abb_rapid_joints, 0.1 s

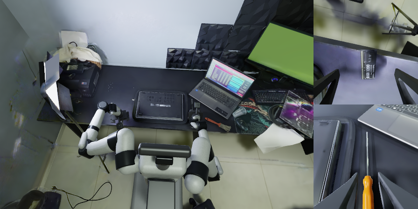R joints 18 31 0 -126 33 44 16, 485 -238 47, 80 0 -60, 0 -100 0, 34. L joints -3 57 -2 -106 -46 -69 -80, 375 311 34, 0 1 -100, -24 97 1, 89. Camera -170 23 1191, 52 2 -85, 6 -100 1
T_ROB_R: MoveAbsJ [17.6,31.3,0.2,-126.5,32.8,43.8,15.8], vmax, fine, tool0;
T_ROB_R: g_MoveTo 33.6;
T_ROB_L: MoveAbsJ [-2.7,56.5,-1.9,-105.6,-46.3,-69.3,-79.8], vmax, fine, tool0;
T_ROB_L: g_MoveTo 89.4;

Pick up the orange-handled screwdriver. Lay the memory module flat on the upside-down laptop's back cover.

T_ROB_R: MoveAbsJ [17.6,31.3,0.2,-126.5,32.6,43.8,15.7], vmax, fine, tool0;
T_ROB_R: g_MoveTo 34.1;
T_ROB_L: MoveAbsJ [-2.6,56.5,-1.7,-105.6,-46.5,-69.5,-79.2], vmax, fine, tool0;
T_ROB_L: g_MoveTo 51.5;
